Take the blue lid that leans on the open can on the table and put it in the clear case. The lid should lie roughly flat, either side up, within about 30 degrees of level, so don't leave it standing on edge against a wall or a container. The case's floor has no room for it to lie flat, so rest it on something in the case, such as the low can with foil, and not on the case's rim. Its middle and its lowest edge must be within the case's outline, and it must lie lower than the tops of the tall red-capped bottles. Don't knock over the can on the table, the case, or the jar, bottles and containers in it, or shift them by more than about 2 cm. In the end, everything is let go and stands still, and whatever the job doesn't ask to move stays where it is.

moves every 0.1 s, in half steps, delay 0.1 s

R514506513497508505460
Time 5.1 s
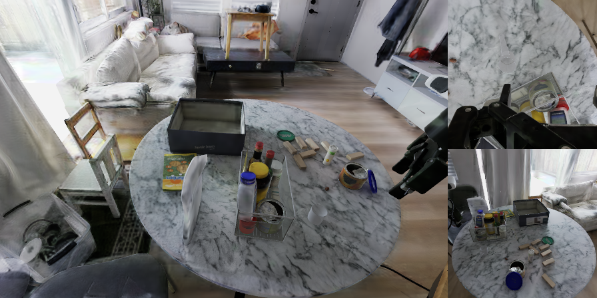C541 R597583321482598506439493421084e677488222

R531512526497518509460
R559524551493536519460
R582534572489550526460
R596542584486558529466
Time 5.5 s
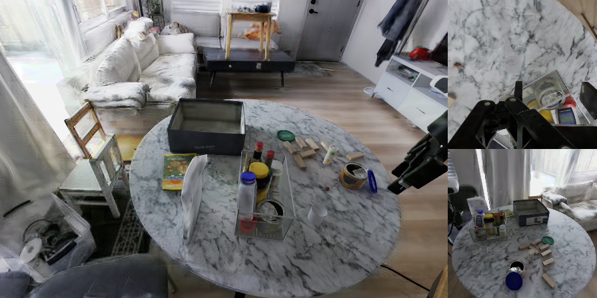C541 R603585326476597506431487429052e677488223

R601544589486560531476
R600546591486560529487
R598548592486558529500
R597552595486558529500
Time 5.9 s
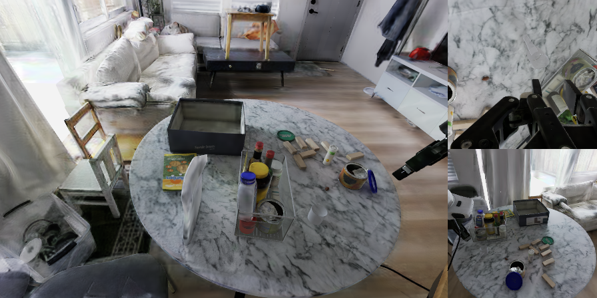C541 R618591338462592508416469456029e676487228

R598552598486556529500
R598552605487556527500
R594554608487556527500
R590558609486556525500
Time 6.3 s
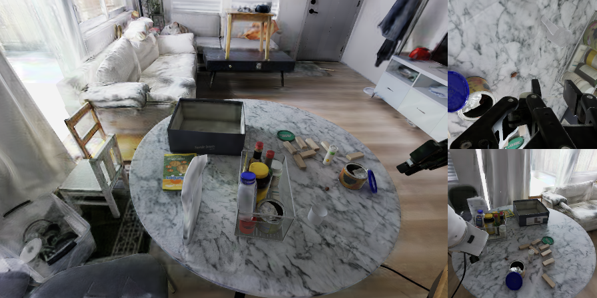C541 R632599350449585515414451486029e674485239

R589562611486556525500
R584566607487552520500
R579566604488548516500
R569570599487544514500
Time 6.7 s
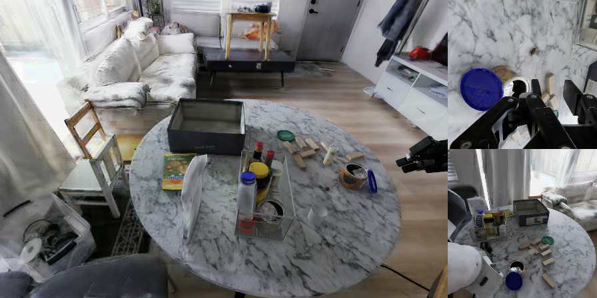C541 R644607363441576526425436516029e665484256

R563576600487542514500
R550582592490534507500
R538592579490524501500
R523584556491512497500
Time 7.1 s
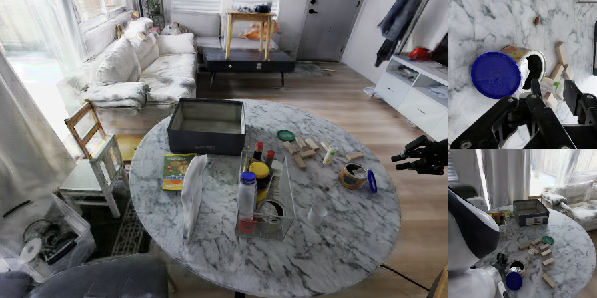C541 R649616375440572535437430534029e645487276

R512568540494504495500
R508540529
R507516523
R508500519
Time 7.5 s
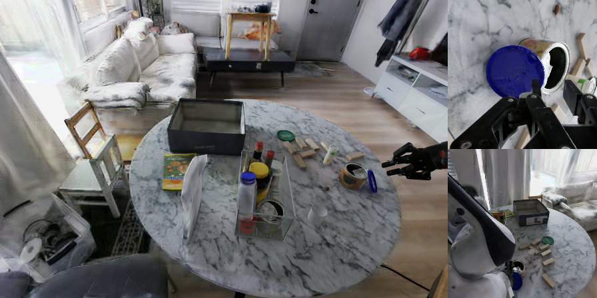C541 R650625378443575533435434539029e634494287

R507494517506500505500
R508494512
R504498507
hold
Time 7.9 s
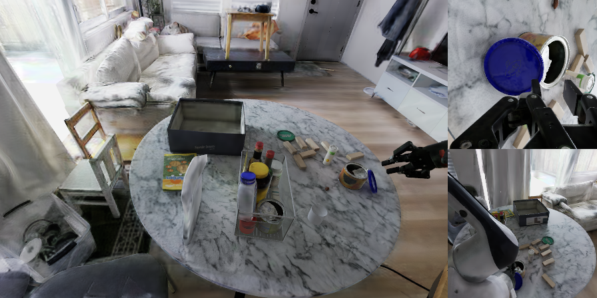C541 R651624380441573535437432537029e634495288

R496504499
R496504499
R498502499
hold
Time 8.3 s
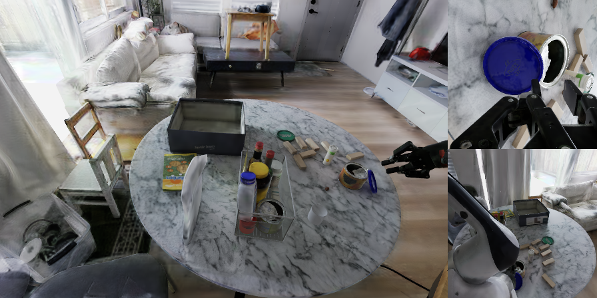C541 R651624380441573535437432537029e634495289

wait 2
R496504501
R492510502
R483522505
R475532507
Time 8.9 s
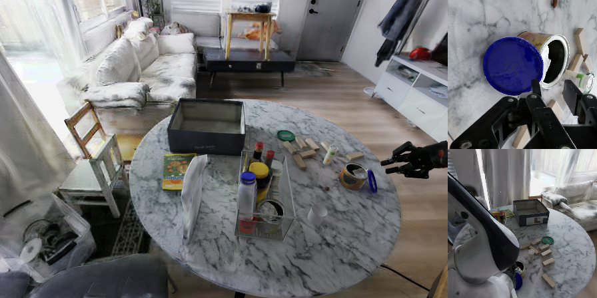C541 R650625380441573535437431537029e633496289

R472540510
R475542514
R481536514
R486530515
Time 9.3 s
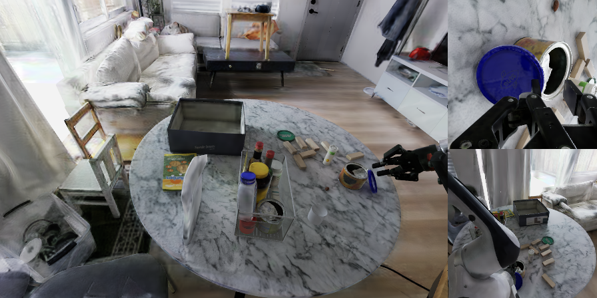C541 R645630381441573535437431537029e630498292

R493520512
R497512509
R502506508
R504502505
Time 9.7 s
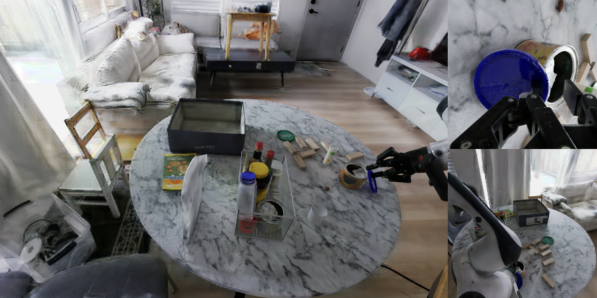C541 R643633382441573534437432537029e628501294

R506500505
R505500503
R505500503
hold
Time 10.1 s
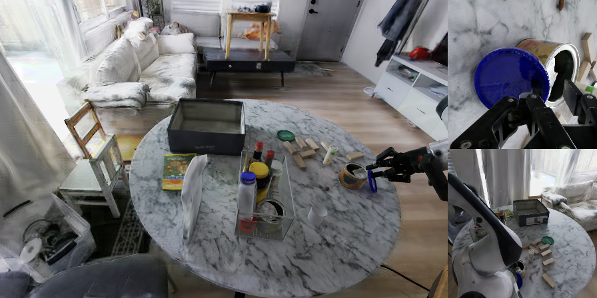C541 R643633383441573534437432537029e628501294

hold
hold
hold
hold
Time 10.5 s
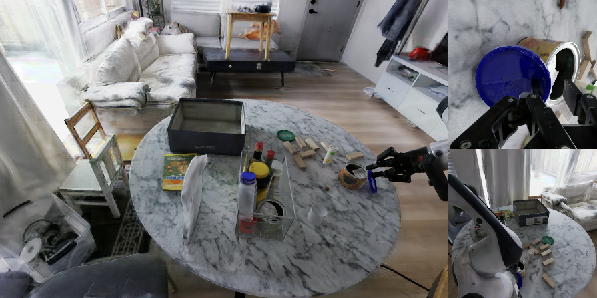C541 R643633383441573535437432537029e629501294

R496500501
R494500502
R494500502
hold
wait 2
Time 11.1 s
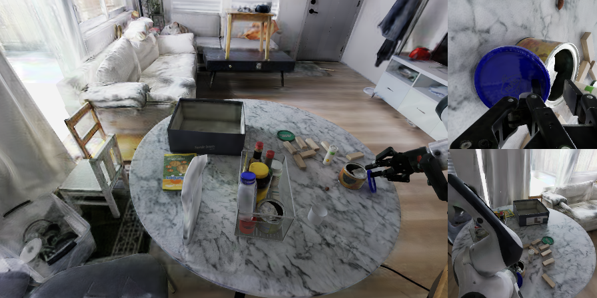C541 R643633383441573535437432537029e629501294

hold
R500500500499502498471
R500500500499502498471
R500500500499502498474
R498498499500500500484
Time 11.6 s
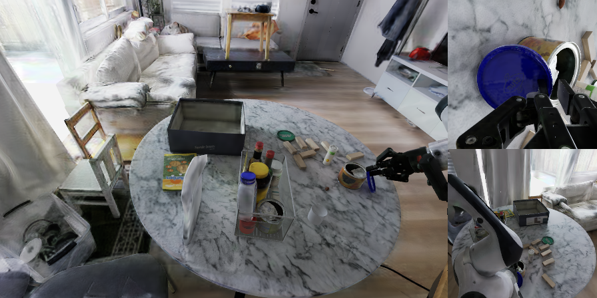C541 R643633384442573535437432537006e629501294

R498498499498500501494
hold
hold
hold
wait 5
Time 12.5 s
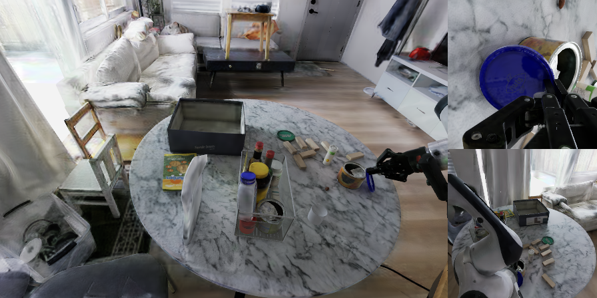C541 R643633384442573535437432537004e629501294

hold
hold
hold
R502474493499496498496
R505448490501494496496
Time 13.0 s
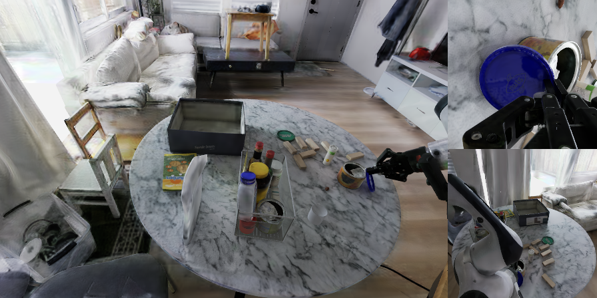C541 R643633383442574534436433538004e629500293

R483406478503480489496
R459372466504466484496
R419366451505458482497
R386374438508456483496
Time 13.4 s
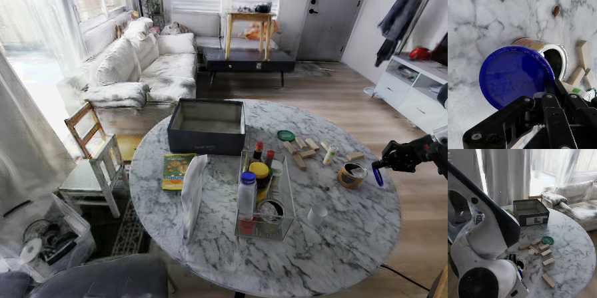C541 R641619381447581525424441528004e635493283

R363402424506454486497
R352424414507454488497
R346442410505452488496
R344452408506450486497
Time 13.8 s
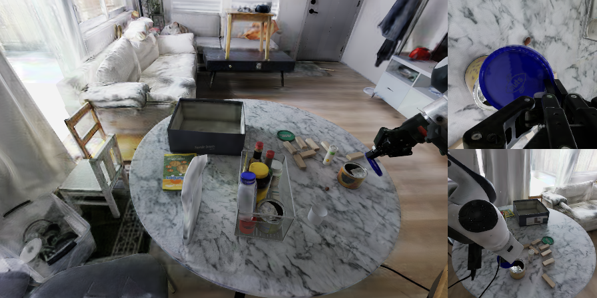C541 R621607373453587513413452507004e649484267

R346462408505450482497
R348474409504450478497
R353486410503450476497
R358496413503450474497
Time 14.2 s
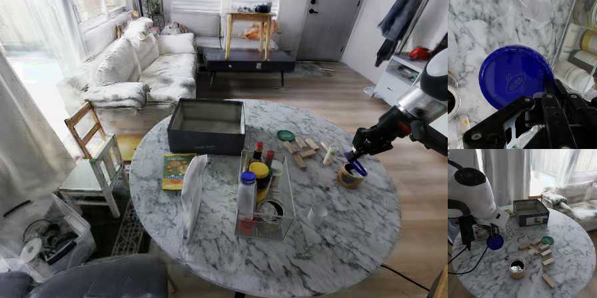C541 R597600361460592504410462482004e656482261

R361504412500450473497
R362506415500450471497
R364512419499448469497
R364518428499448467497
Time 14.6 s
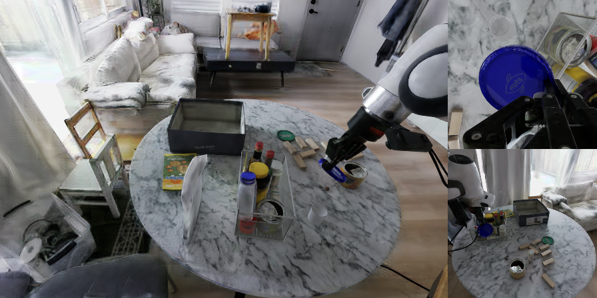C541 R574598347471596498414473457004e650482260

R362528434498460471497
R357536440497472476497
R376542455496484480497
R395544468495492485497
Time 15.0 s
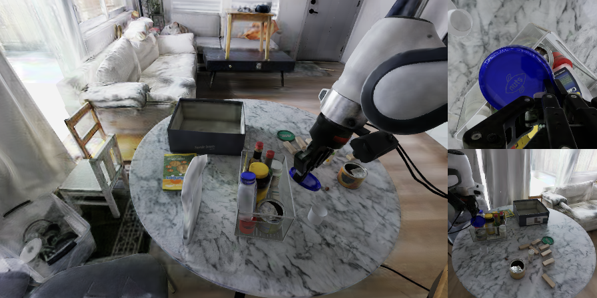C541 R552599336480598496420481443003e639483261

R428540484495496489497
R450536492493498492497
R473528493492500494497
R486522494491500497497
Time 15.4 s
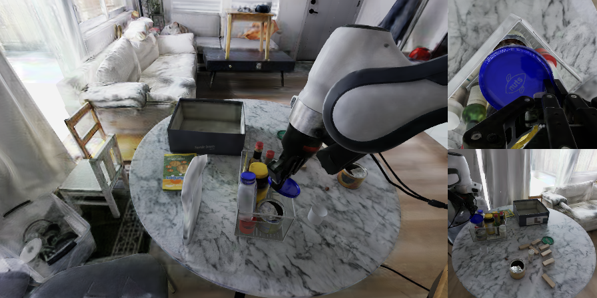C541 R542602335483599497421485441003e631485262

R493518490491500497497
R497518488491500497497
R496518487491500497497
R498518486491500497497
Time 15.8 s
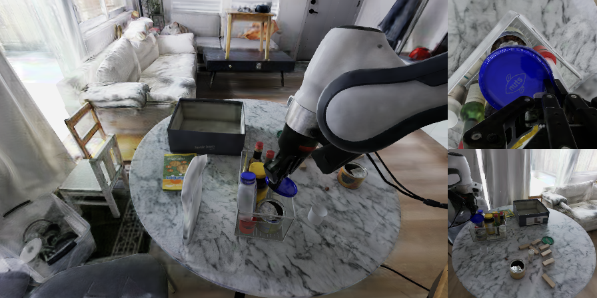C541 R542602335484599497420485442003e629486262

R497516490493498496497
R496512495
R498508499
hold
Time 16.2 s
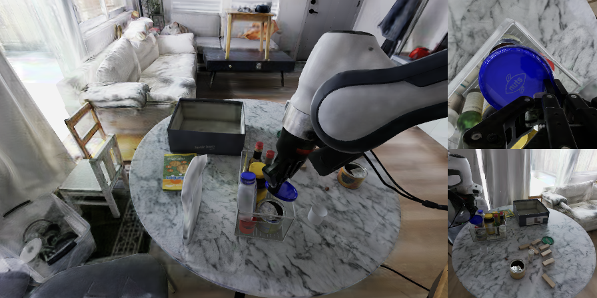C541 R541604334485599493420484443003e627487263

hold
R503496503
R502496501
R502496501
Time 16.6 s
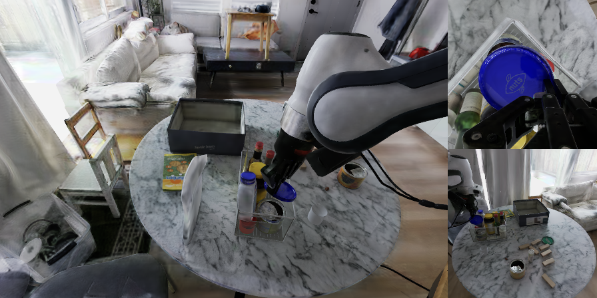C541 R541605334486599493420484442003e626487263

hold
hold
hold
hold
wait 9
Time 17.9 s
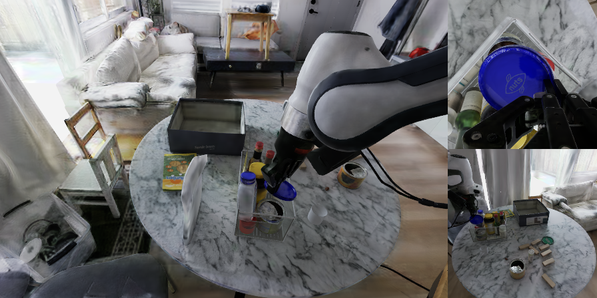C541 R541604334485599493420484441003e627487263

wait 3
R495508497
R489514497
R489528499
R492540502
R496558507
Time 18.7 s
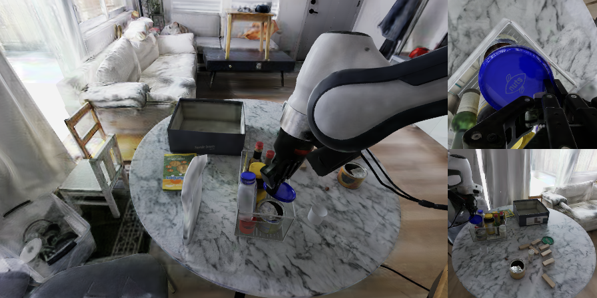C541 R540605332485599492420483442003e626487263

R495572512
R496580516
R494584516
R495578518
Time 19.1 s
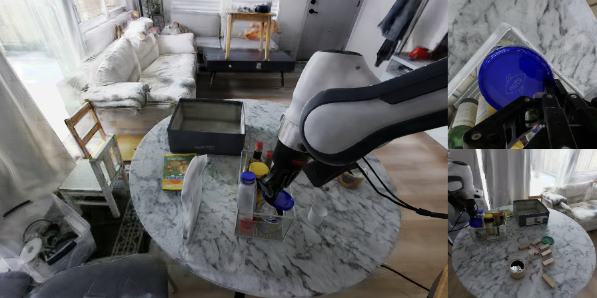C541 R541614332485598491420483442003e622489264

R495570518
R495558518
R495548518
R495538518
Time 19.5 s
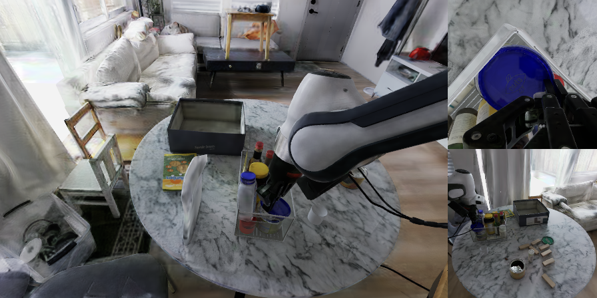C541 R541621332486599491420483442003e617491266

R495530518
R494522516
R494518516
R494514514
